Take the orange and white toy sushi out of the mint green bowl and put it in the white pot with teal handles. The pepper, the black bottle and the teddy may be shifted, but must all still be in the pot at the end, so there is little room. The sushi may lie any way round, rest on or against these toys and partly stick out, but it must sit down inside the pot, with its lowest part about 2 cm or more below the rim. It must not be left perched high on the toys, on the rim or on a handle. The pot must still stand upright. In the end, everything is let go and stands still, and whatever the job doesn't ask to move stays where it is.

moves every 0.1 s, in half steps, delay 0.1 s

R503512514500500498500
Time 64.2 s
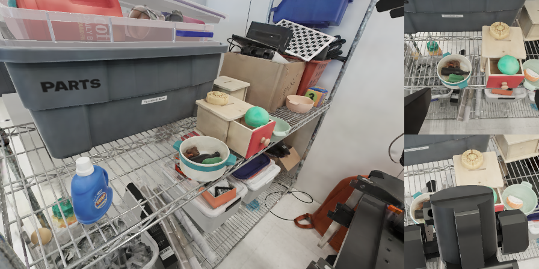C531 R557497323448563558575500566086

R506522530500502494500
R512546563501500488500
R515562585501496482500
R520578599500488476493
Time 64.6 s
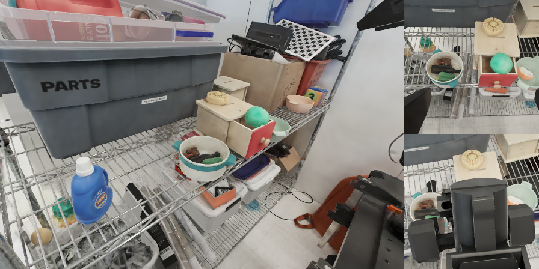C531 R560505334453567558575495566086

R519580603498482474493
R521578610498476474493
R517580607498470474495
R517582605497466478491
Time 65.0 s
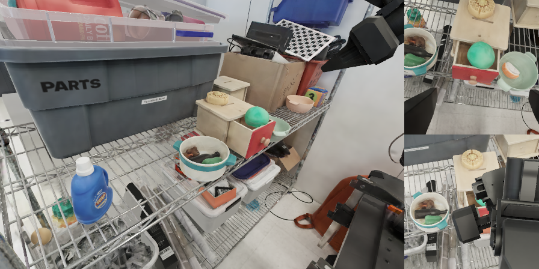C531 R564522355457576548561485578069

R517584605495464480500
R515584603497464482490
R514586601497464484500
R512590601499468490490
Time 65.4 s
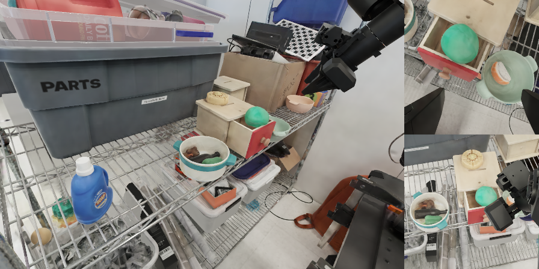C531 R567540375455583534538483591056

R512590599499472492500
R505586584498482496500
R498580568500488498500
R493560544
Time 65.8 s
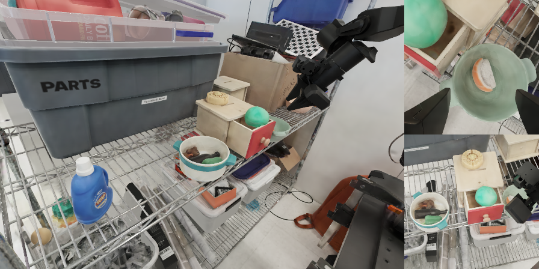C531 R569558392453584526524484596054

R492544526
R495518512
R498506504
hold
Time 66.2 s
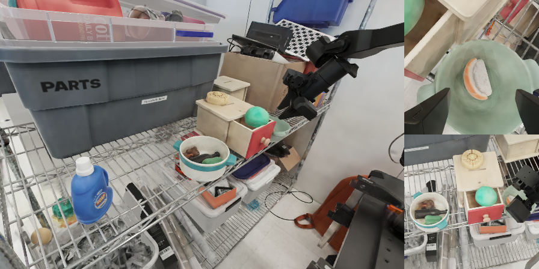C531 R567564395453585526523484596054

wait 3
R498514504
R495526508
R491550511
R487568515500502498500
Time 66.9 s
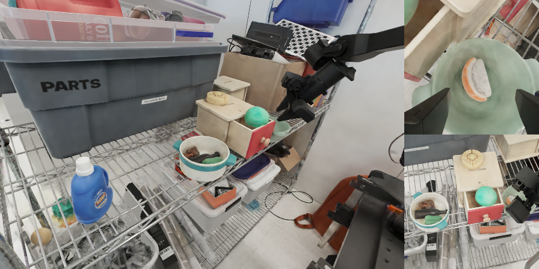C531 R567568396453584526523483596054

R487564513
R487552511
R489532509502500500495
R492526505500498500495
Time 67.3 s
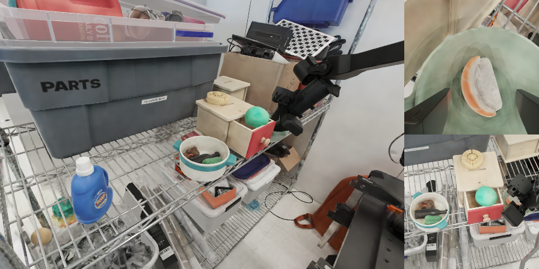C531 R564580398454585526523483596049

R494518504500498500491
R496514502500500500491
R498506502500500500491
R498506500500500500491
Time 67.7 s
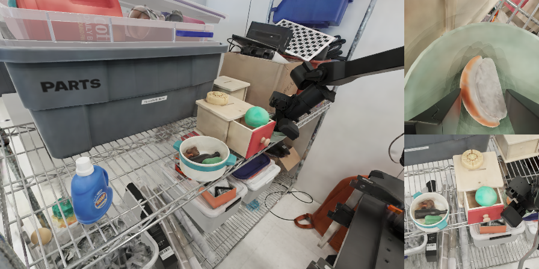C531 R563583398454585526523483596036

R500500500500500500495
R500502498500500500491
R500500500500500500491
R498500500500500500495
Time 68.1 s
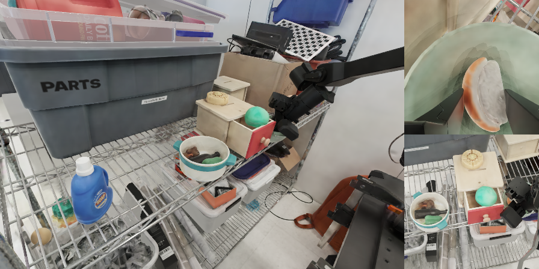C531 R563583398454585526523483596029

R500500500500500500491
R500500500500500500495
R500502500500500500495
R500500500500500500495
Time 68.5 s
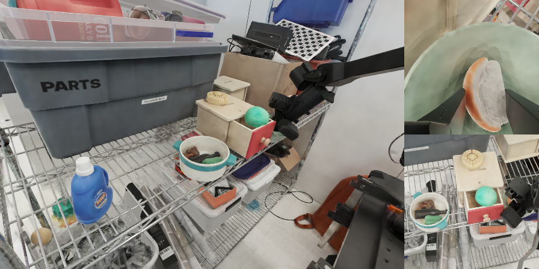C531 R563583398454585526523483596028

R500502500500500500505
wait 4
R504486496
R510472495
R517444487504502502500
R527420486506504502500
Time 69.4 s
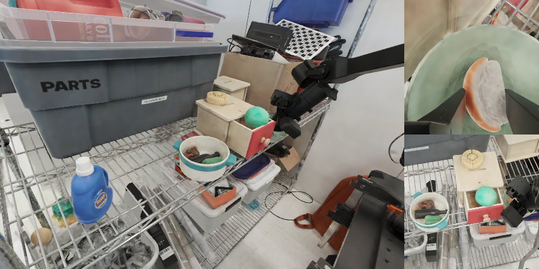C531 R565578397454585527524482596028

R531396480506506502500
R534382476506508502500
R516380465502516500500
R501382456498522500500
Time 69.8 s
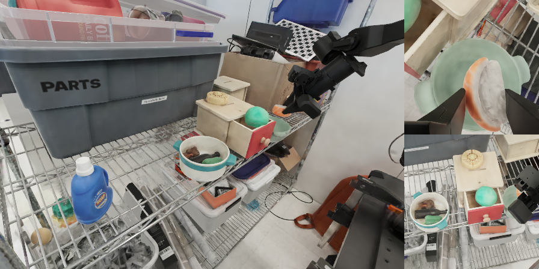C531 R571555393454583533529479593028

R458404441494524500500
R428430431492522501500
R402464430490522499500
R396486433490522499500
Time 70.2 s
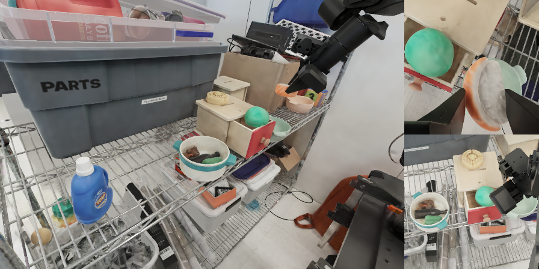C531 R558539381461585536543482588028

R392500437490524499500
R388504437490524499500
R388506441490524497500
R388508441492522497500
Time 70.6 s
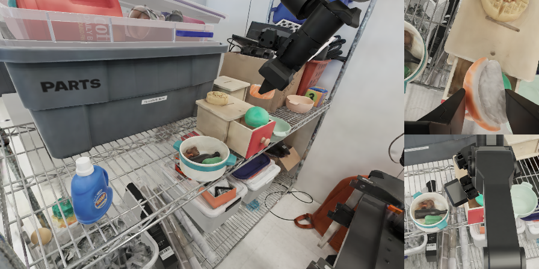C531 R536540368470588536557486581028

R391522443494518498500
R393536445494516498500
R416558463494512496500
R435572476496510496500
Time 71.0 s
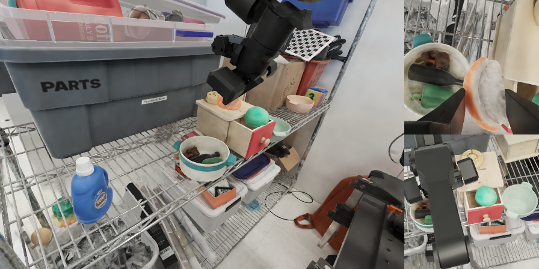C531 R515547357477590536565487575028

R466566492498504496500
R486548499
R496522502
R500508502
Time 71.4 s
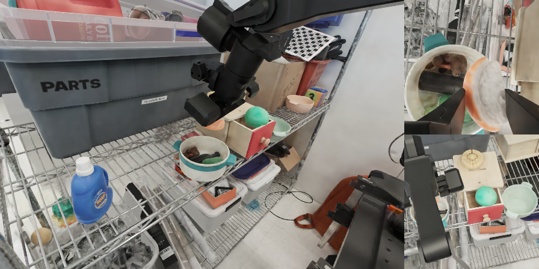C531 R511558356479591536566486573028

hold
hold
hold
hold
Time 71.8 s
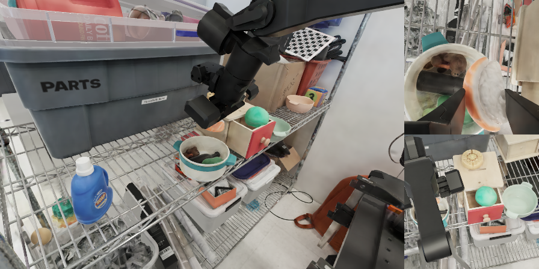C531 R511557356479591536566486573028

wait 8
R500514502
R496528502
R494550504496500498500
R492568503494500496500
R492560503496500496500
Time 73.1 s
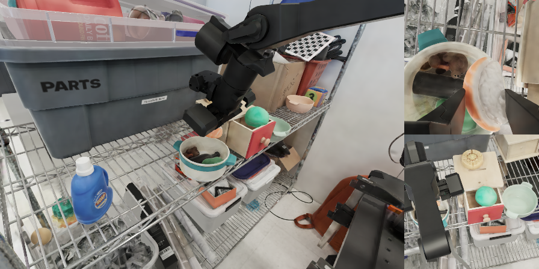C531 R510566357481592535566486574028

R494548504
R498534504498500498500
R498528502
R498520502
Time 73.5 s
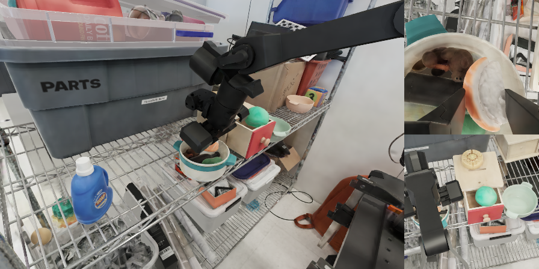C531 R510574357482593533566486574028

R498512502
R498508502
hold
hold
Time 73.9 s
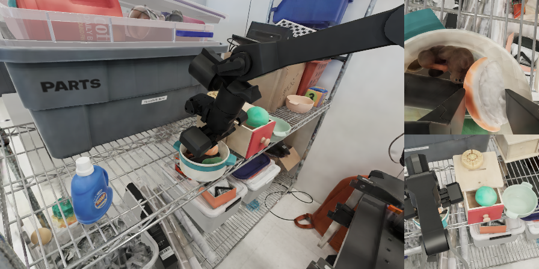C531 R510576357482593533566486574028

hold
hold
R500498500498500500517
R500498500498500500517
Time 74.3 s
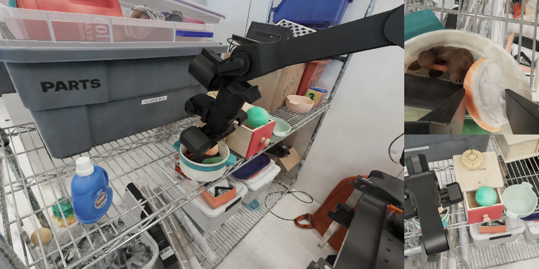C531 R510576357482593533566486574034

R500498500500500500510
hold
hold
hold
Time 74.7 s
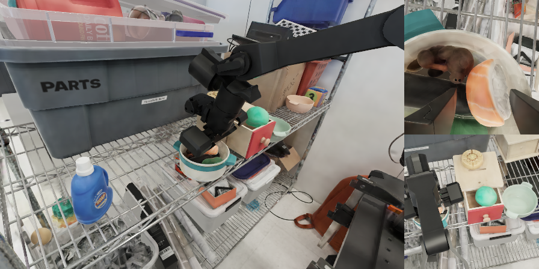C531 R510576357482593533566486574044

hold
R502488496
R504472494
R509440485
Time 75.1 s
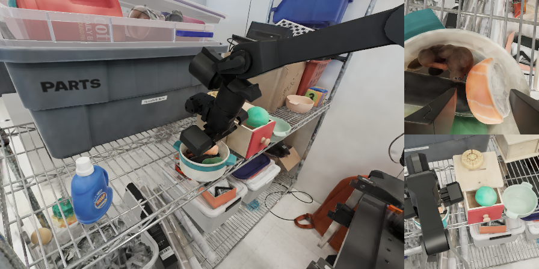C531 R510574357482593533566486574044

R514416477
R516400473502500502510
R518396473502500502510
R513422479502500502521
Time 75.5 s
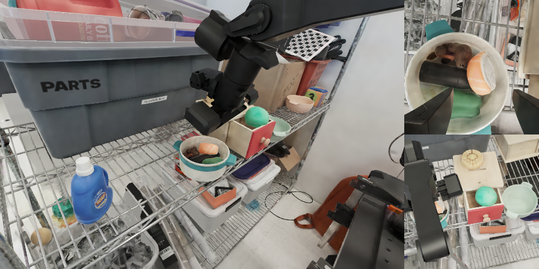C531 R512555352481592533566487574055

R507448484502500500515
R503478492500500500508
R502492498
hold
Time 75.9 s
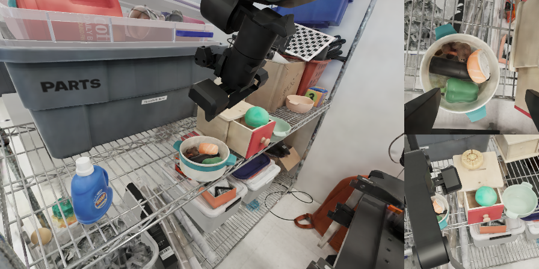C531 R513548351481592534566486574070

hold
hold
hold
hold
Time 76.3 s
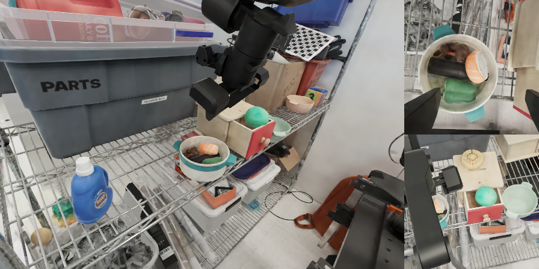C531 R514548351481592534566486574070

hold
hold
hold
hold
